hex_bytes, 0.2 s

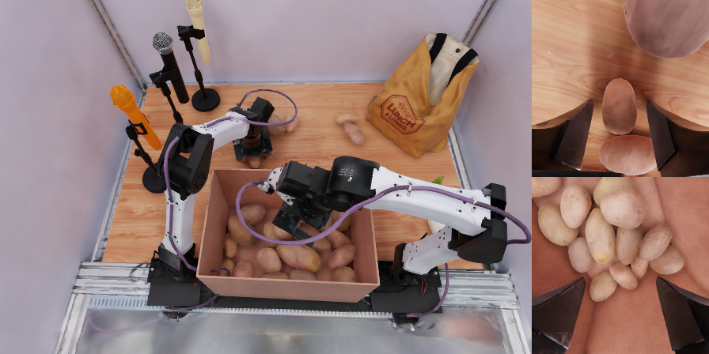R 66 733 277, -29 94 17, 48 -1 88, 91. L -89 929 583, -8 95 32, 98 1 21, 66. Camera 947, -5 88 48, 100 5 0

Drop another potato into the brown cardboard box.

8028008068008008000658007FE8067FD8087FE533
